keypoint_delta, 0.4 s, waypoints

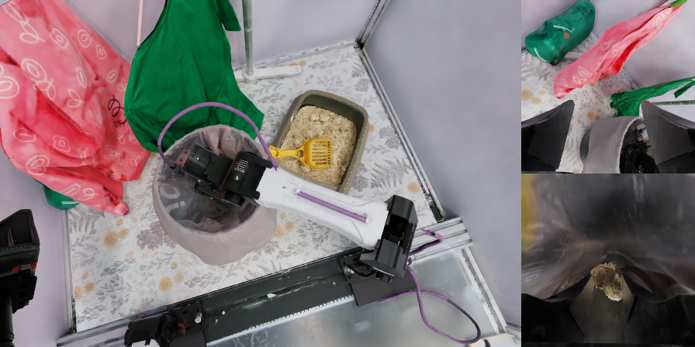R -90 624 128, -38 91 15, 39 1 92, 35. L -349 353 1, -58 30 76, 50 -61 62, 87. Camera 767, 0 96 27, 100 0 0

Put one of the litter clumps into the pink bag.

R494486496488494513483493502 L500500500500500500500500500
